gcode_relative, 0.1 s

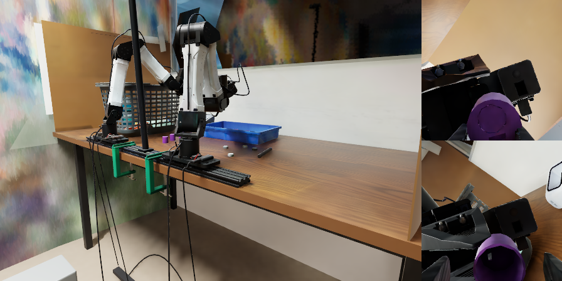R 348 -44 220, 61 79 10, 49 -27 -83, 54. L 353 -15 226, 4 -99 -13, 60 -8 79, 25. Camera -519 -792 242, 74 64 -20, 66 -75 0

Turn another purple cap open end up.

T1 G91 G1 X0.0 Y0.0 Z0.0 A0.0 B0.0 C0.0 S53.6
T2 G91 G1 X0.0 Y0.0 Z0.0 A0.0 B0.0 C0.0 S19.0
